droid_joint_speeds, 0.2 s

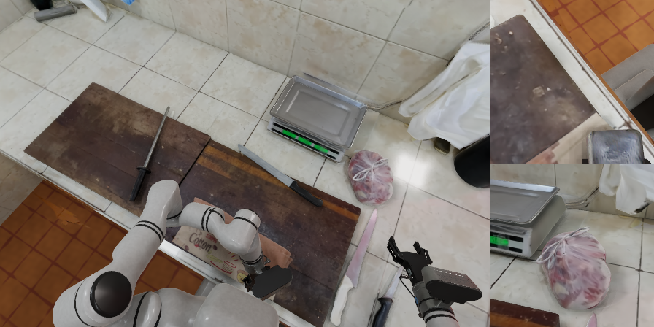R joints 8 112 -50 -114 -129 -85 152, 435 -318 175, 79 22 -57, 28 -96 2, 62. L joints -55 -107 124 106 110 94 -139, 160 -12 55, -20 -28 -94, -82 58 0, 50. Camera 130 24 927, 38 20 -90, 47 -88 0

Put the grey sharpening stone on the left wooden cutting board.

[0.00, 0.00, 0.00, 0.00, 0.00, 0.00, 0.00, 0.00, -0.09, 0.05, -0.14, 0.09, -0.12, 0.13, -0.11, 0.60]
